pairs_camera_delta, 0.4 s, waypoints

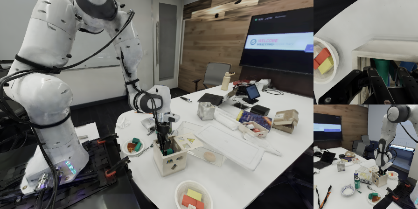R 36 249 664, 3 99 12, -34 -10 93, 27. Camera 649, 0 -90 -44

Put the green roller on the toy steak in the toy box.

position x=+4 y=+22 z=+10 rotation rx=+0.1 ry=+0.2 rz=-0.1 grip=-27
